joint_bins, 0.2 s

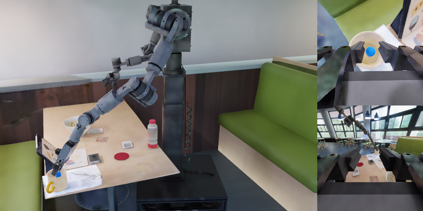R joints 106 -70 -96 -67 -64 -70 81, 492 -131 341, 9 99 -10, 100 -9 1, 44. L joints 68 56 -44 -49 -56 19 -8, 687 580 99, 50 -14 -85, -26 -97 1, 34. Torso joints 171. Base. Camera 221 1921 934, -4 -94 -34, -100 4 0

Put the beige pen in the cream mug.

128 128 128 128 128 128 128 156 134 119 120 99 157 155 95 117 128 128 128 128
